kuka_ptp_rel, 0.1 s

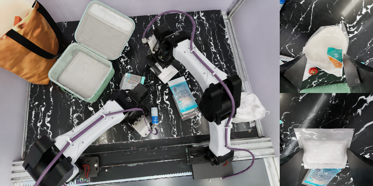R joints 21 134 115 -61 -4 -17, 433 -134 54, 15 14 -98, 62 -79 -2, 85. L joints -50 108 77 -60 15 90, 216 42 57, -21 -16 -97, -65 76 2, 69. Camera 146 3 768, 22 -2 -97, -9 -100 0

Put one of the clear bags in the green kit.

R: GRIP(78.9)
L: PTP_REL {A1 0.00, A2 0.09, A3 0.05, A4 -0.02, A5 0.00, A6 0.00}
L: GRIP(28.3)
